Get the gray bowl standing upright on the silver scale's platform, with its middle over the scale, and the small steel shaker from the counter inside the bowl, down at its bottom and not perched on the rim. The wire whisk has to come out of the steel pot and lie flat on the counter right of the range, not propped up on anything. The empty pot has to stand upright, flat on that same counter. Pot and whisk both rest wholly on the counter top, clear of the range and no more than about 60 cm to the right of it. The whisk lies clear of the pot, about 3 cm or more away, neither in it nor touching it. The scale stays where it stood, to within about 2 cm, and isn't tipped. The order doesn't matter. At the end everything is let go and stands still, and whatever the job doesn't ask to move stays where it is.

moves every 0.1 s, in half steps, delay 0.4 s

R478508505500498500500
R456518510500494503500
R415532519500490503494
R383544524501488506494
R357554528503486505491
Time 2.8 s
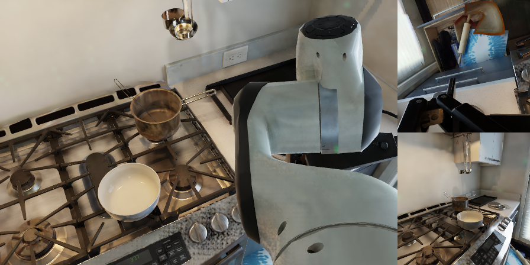C548 R566646353527596503404527489089e515570236

R345558527505484507500
R341560526504484508491
R342560524504484508495
R342560524504484508492
R342562527504484508500
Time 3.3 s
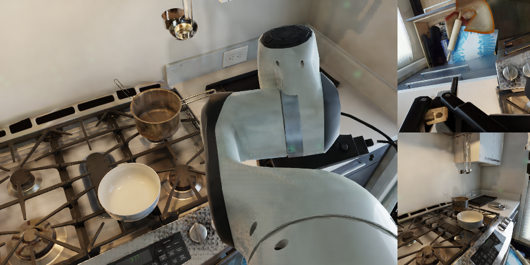C548 R549653357524597504405525482080e515570236

R341564529504484508492
R341564529501484508495
R341564529501484508492
R340564530501484508500
R338562532501484508493
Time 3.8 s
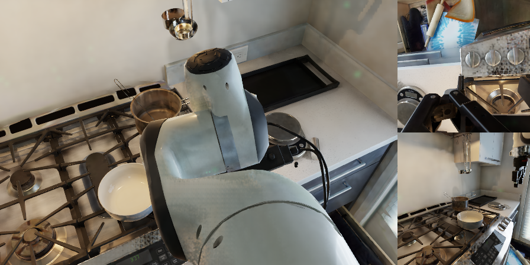C548 R519664361519598508407521470069e516569239

R337560533501484508500
R335560536500484510491
R333560538498484509495
R332560537498486509492
R331562538498486509500
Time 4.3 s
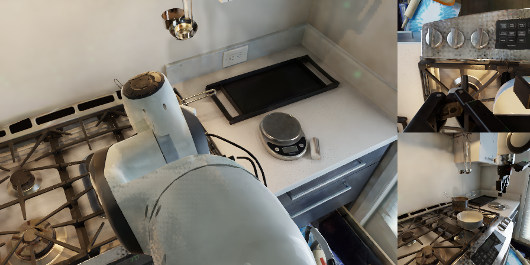C548 R490675364515598511411518459058e514566251

R335560539498486509493
R342560540499484507500
R365552537499486507493
R383546534501490506500
R409534530499492504500
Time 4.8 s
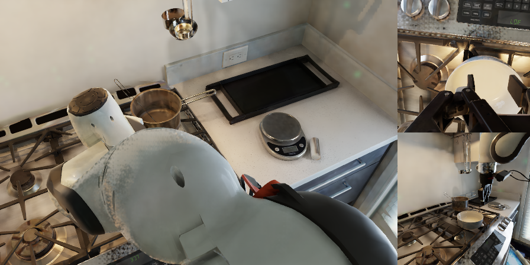C548 R460686368508599512415514449048e509566268

R429526525500494503500
R452514521
R471506517
R483500515
R488496511
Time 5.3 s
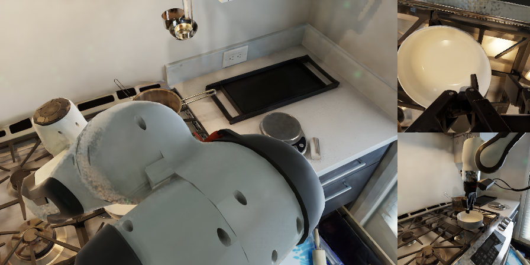C548 R438695371504599512420510441041e502569284

R492494509
R492496507
R495498503
hold
hold
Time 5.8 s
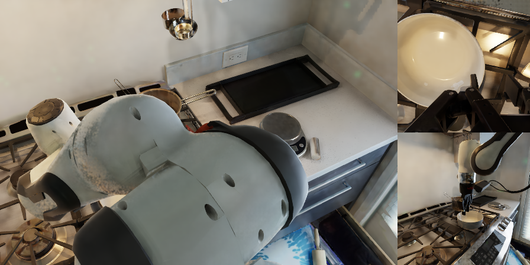C548 R434697372503599511420509440041e501571289

hold
hold
hold
hold
R499520507
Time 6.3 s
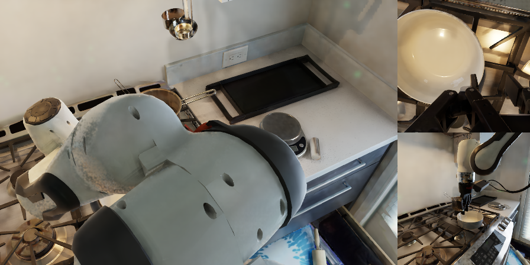C548 R434696373503599512420510441041e501571289

R497540516
R498568522
R498588524
R502592522
R503586518
R504570511
R505554507
R505530504
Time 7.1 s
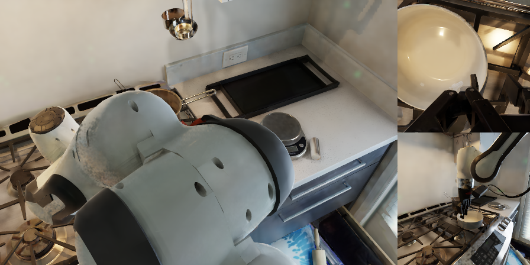C548 R433703375503599513420510440041e499573294

R503512503
R502500504503500500460
R502496504503500500460
R505496504501500498462
R506498502501502498472
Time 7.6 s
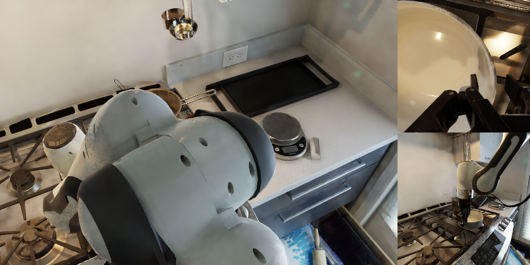C548 R434717376503599512420509440041e497578303

R504498501501500498482
R503498500500500500493
R504498498500500500495
R504498498500500500495
R503498497500500500495
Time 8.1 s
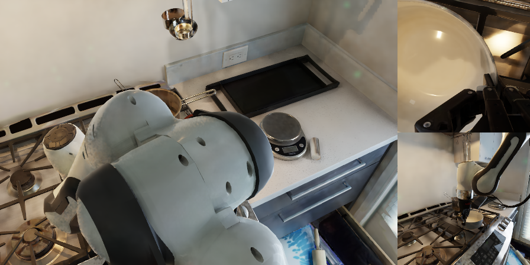C548 R434717377503599512420510440006e496578303

R503498497
R503498497
R503498497
R503498497
R508476491
R513452484
R521430494
R530414504
R536422513
R536438519
R528464510497496497495
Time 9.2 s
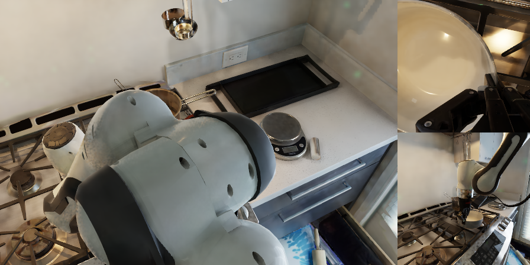C548 R434715377502599514420510441005e497577302

R517484501494496498495
R508494493494496498495
R502498491494496498495
R501496493494496498495
R501496493496496499495
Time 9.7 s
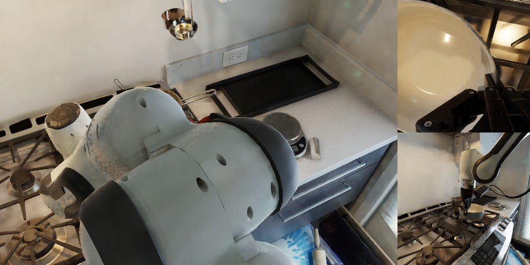C548 R439704381503599515419511442005e500573295

R501496496
R502494501
R502494501
R500496503
hold
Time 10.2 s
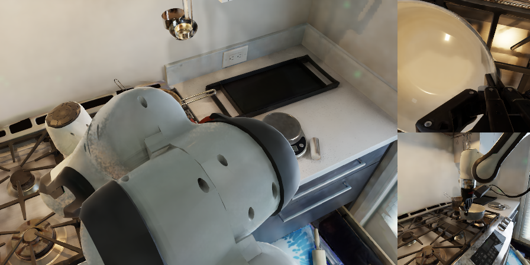C548 R439704380503599514420510442005e500573295

hold
hold
hold
R520502513
R543502527
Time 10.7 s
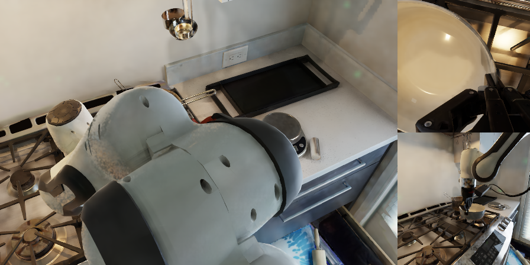C548 R440703380503599513420510441005e501573295

R579502551
R610502571
R633504584
R642504591
R641504593
R636506596
R633510599
R631516603
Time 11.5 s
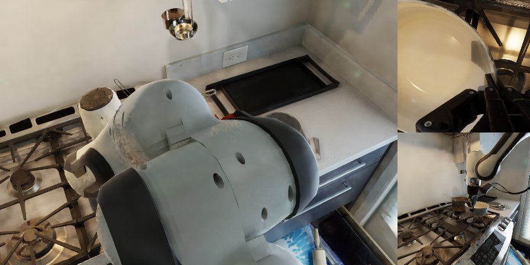C548 R457703390504599512420510441005e505573297

R632520604
R632522607
R634522608
R636522609
R638522609
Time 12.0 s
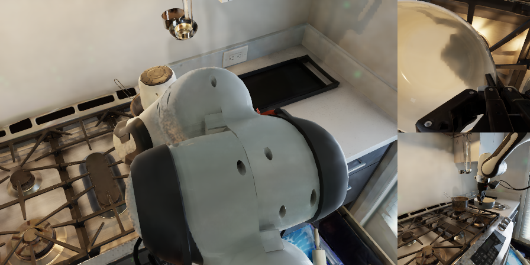C548 R485701405504599512420511441005e511574301

R638524609
R640524610
R641526611
R641526611
R642526614
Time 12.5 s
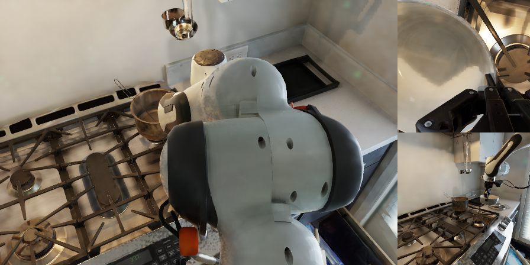C548 R512701422503599513420511441005e519579310

R642528614
R641530616
R620552607
R599574597
R558590572
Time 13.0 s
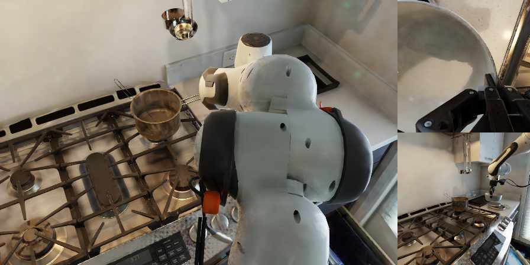C548 R539701438503599513420510441005e528589320

R528598551
R509586530
R503570518
R503546515
R502530517
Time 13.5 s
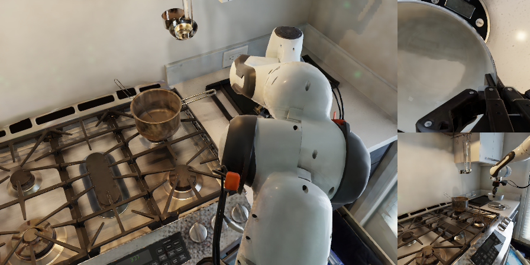C548 R558707452502599513420509441005e536604331

R503522518504498495495
R503520518504498495495
R503520518504498495495
R503522515
R504522514
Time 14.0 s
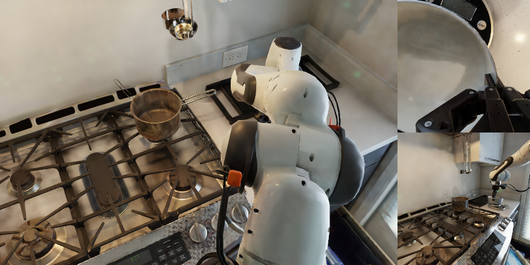C548 R559715452501599511420507441005e537610334

R506518512
R507510508
R506502502
R504500498
R503500497
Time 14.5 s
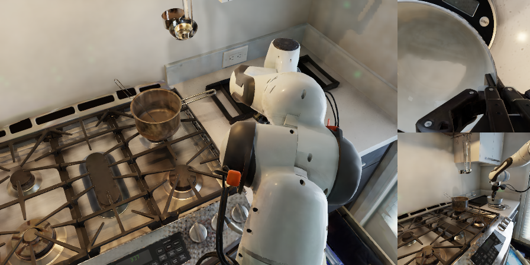C548 R558717454501599512420508440005e536611334

R503500497
hold
hold
hold
hold
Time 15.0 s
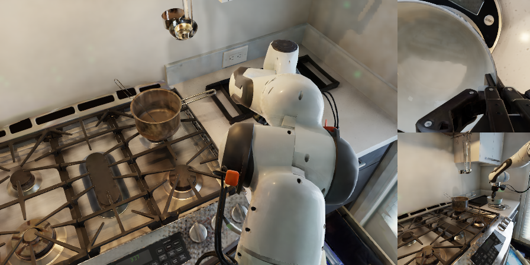C548 R559718455503599513420510440005e536612335

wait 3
R500498497500502500529
R500498497500502500529
R500498497500502500527
R500498497500502500518
R500498497500502500508
hold
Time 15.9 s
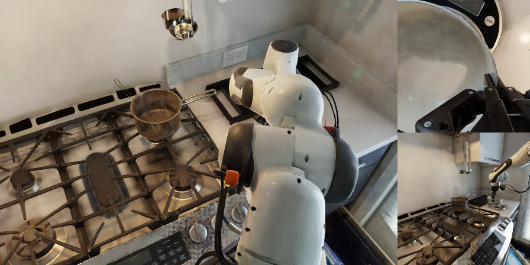C548 R559718455503599513421510440011e536612335

hold
hold
hold
hold
hold
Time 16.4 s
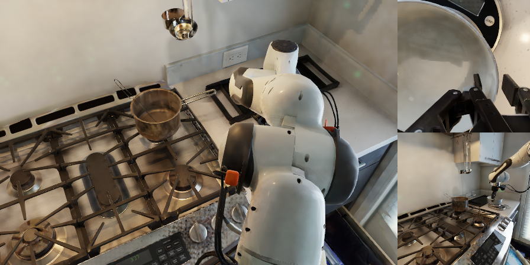C548 R559718455503599513420510440034e536612335

hold
R497472485
R494446472
R515414459503512503500
R538390446505522507500
R585416432513544513500
R621452423519562518500
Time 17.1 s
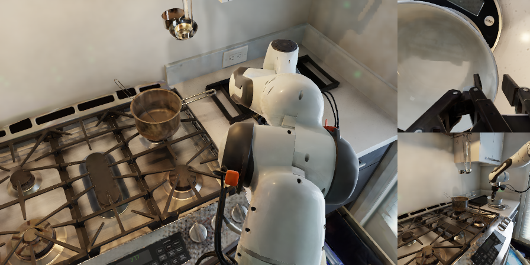C548 R559717454503599513420510441034e536611334

R642490409522574520505
R647514403524578522505
R641528408524578522507
R630532418524576522500
R593552454517558517500
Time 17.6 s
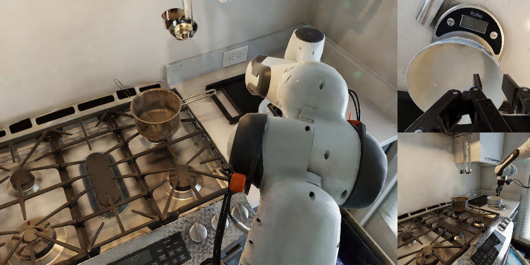C548 R573701447503598520409511461034e539599326

R560570489513540513500
R520570513508522509500
R497570526506510505500
R493552528505504504500
R493532528505502504500
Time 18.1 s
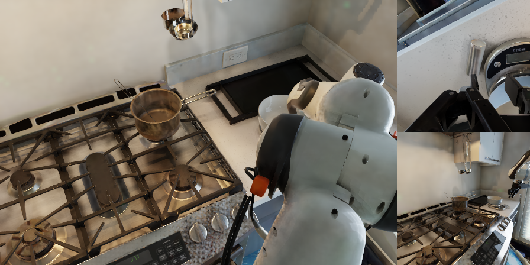C548 R601707431505595531400503506040e547594319

R494514526
R497506526
R498504524
R497506523
R498506522
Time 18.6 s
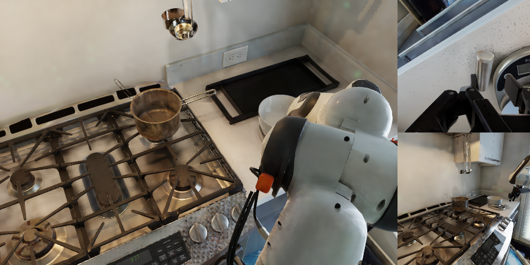C548 R603716431506595532401502513040e549598321

R499508517
R500508510
R502506504
hold
hold
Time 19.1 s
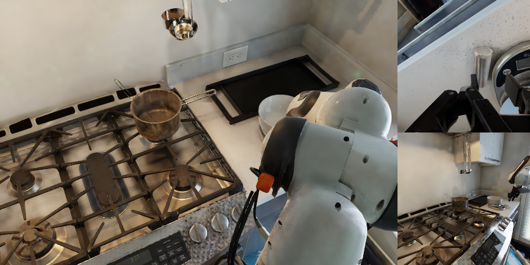C548 R602716433505594534401500514040e549599321

R498496496
R498496496
R498498496
R498498493
R498498493
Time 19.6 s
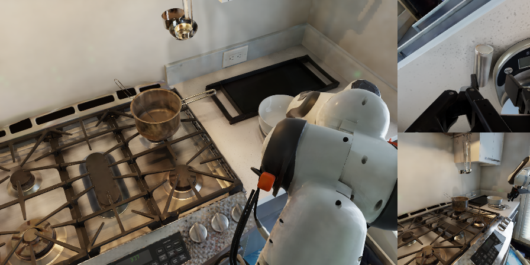C548 R603717435505594534401500514040e550601322

R498498493
R498498493
R500522500
R503546505
R504564508
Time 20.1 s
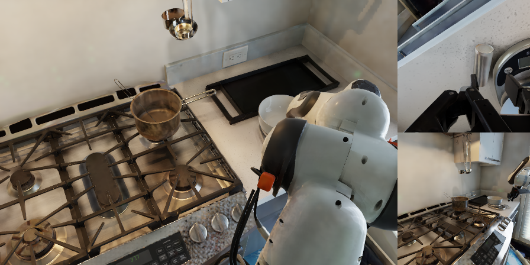C548 R603717435505594534401500513040e550601323

R505576509500502500500
R507570516
R510558523
R509548530505502497500
R509544533505502497500
R509540533505502497500
R509542530505502497500
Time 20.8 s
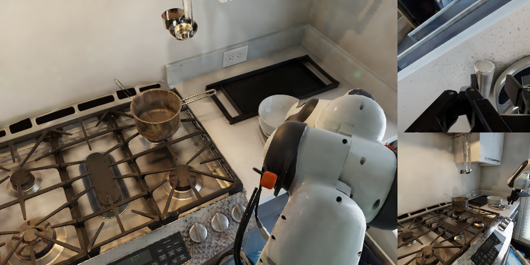C548 R602727433503595531401499513040e551605325

R510532526505502497500
R510522523505502497500
R509512520505502497500
R509506518505502497500
R507506516505502497460
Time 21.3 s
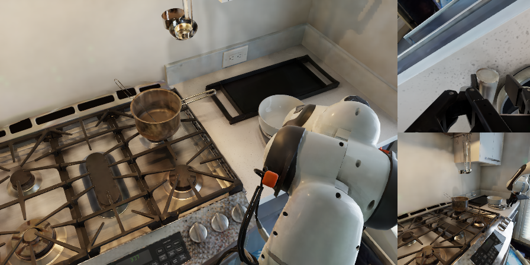C548 R602734435503595531401498513040e553610328

R507506516505502497460
R504508514505502497462
R502508510503502497470
R501508506501502498470
R500508500500502500470
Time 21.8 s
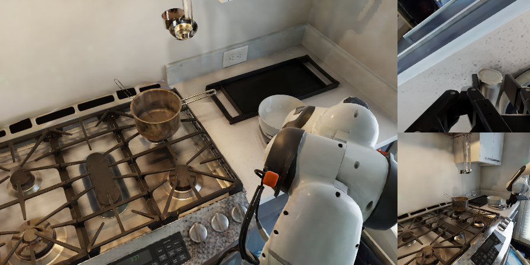C548 R602735436503595532401499513034e553612328

R501508498
R500508497
R500508497
R500508497
R498486490
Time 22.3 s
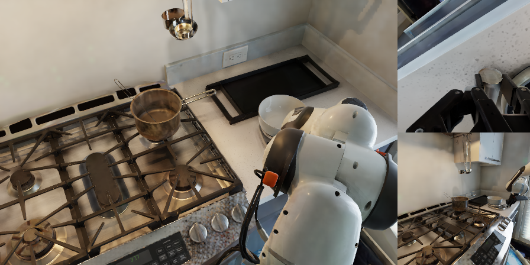C548 R603735438505594534401500514030e553613329

R493466484
R493430484
R493392484
R490358484
R485340480
R478348480493498502490
R475366480493498502490
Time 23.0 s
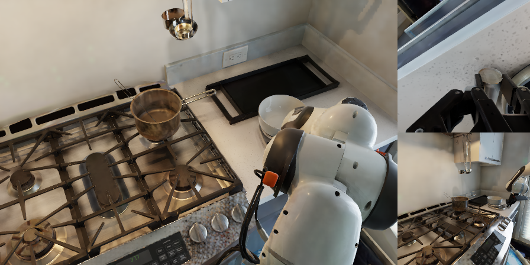C548 R603734438505594534401500514030e553612328

R477396484492500501490
R480420487493500499490
R487446482493500499490
R494462479493500499490
R498472478493500499490
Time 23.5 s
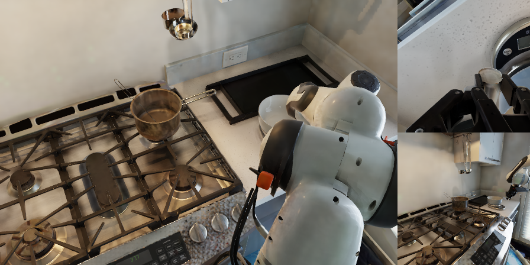C548 R602712442504593537401499514030e550603324

R499472476493500499490
R498472478493500499490
R498472478493500499490
R497472482
R497478485
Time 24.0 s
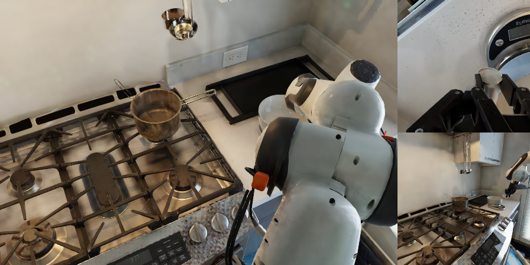C548 R601707443504593536401499514030e548600323

R494488488
R495500491
R497506495
R500508497
R502504501
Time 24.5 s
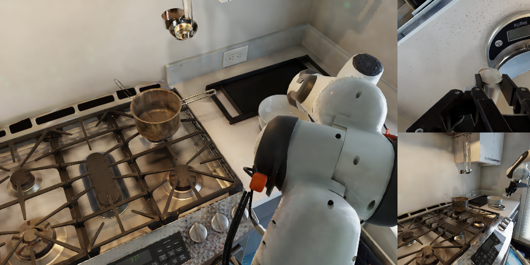C548 R601703441504594534401500514030e547598322

R502500504
R503498505
R503498505
R503498505
R503498505
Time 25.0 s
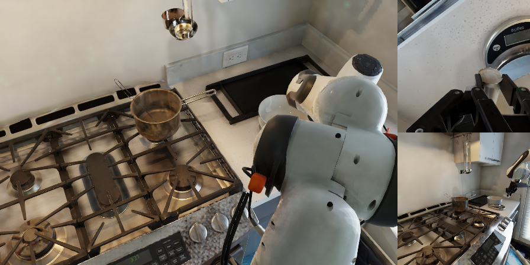C548 R600704439504594533401499514030e546597321

R503498505
R503498505
R502500504
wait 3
R481500521500490500490
R461500538500480500490
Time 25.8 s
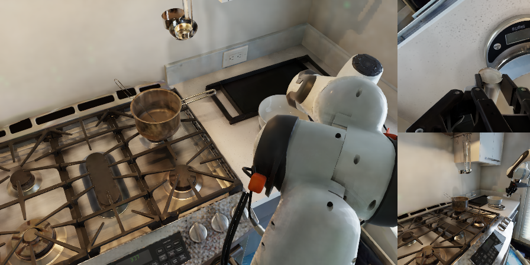C548 R600703440505594533401500514030e546597322

R425498571500460500490
R399500596499444502490
R388524613499436502490
R391546626499434502490
R430586600499450502490
R464616576499466502490
R496620543500480503490
R508608522500488503490
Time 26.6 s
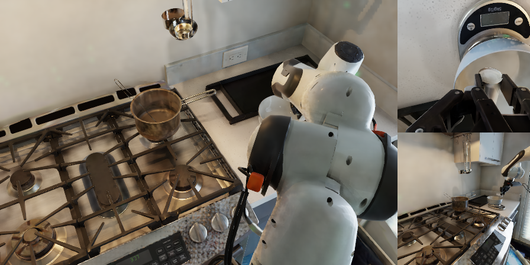C548 R584702452497594534401501490030e545601325

R510578510502492501490
R507552508504494501490
R504526508504494501490
R504512508503496503490
R502506507
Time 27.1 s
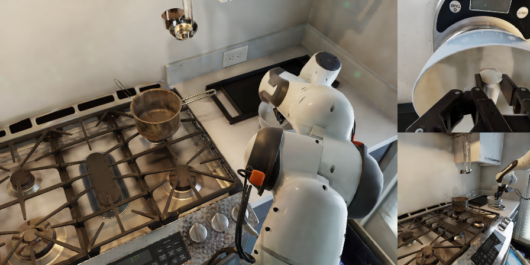C548 R576719460491595531404500474030e546617334

R502504507
R502506507
R502506507
R502506507
R501506506
R500506503
R497504503
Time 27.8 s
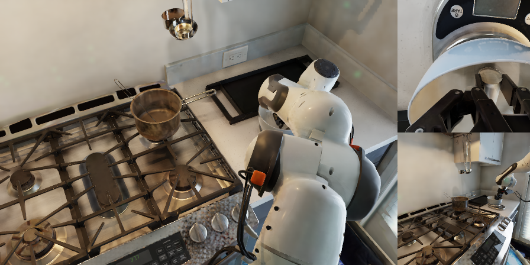C548 R576723461491594532404500473030e547620335

R497500500
R496500499
R495500496
R495500496
R497500497
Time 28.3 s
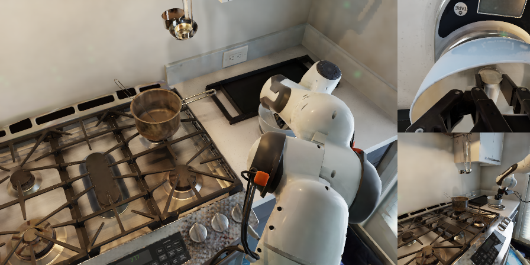C548 R577724462490594533404500472030e548621335

R497500497
R497500497
R498500496
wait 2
R500500497498498499519
R500500497498498499519
R500500497498500499519
R500500500501500498512
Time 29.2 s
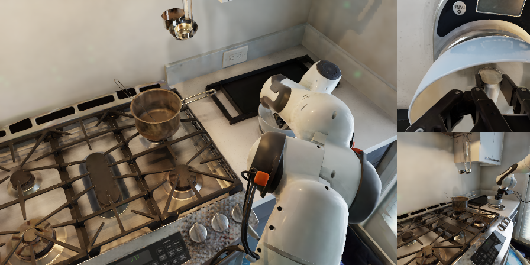C548 R577724462490594533404499472030e548621335

hold
hold
hold
hold
hold
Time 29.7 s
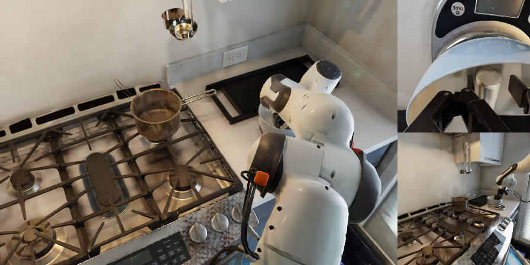C548 R576724461489594532404499471049e548621335

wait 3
R501476480
R500450464
R500404446
R497364431
R456360424502492504500
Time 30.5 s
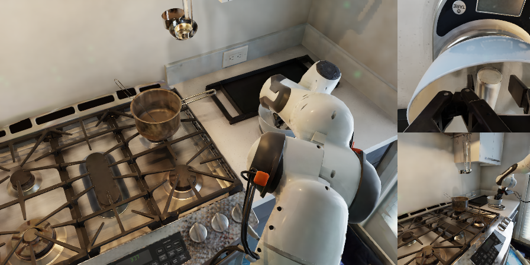C548 R577724462490594533404500471049e548620334

R412372419503486505500
R359410420505478507500
R331442426509476505500
R320464427510474503500
R320472424512474504500
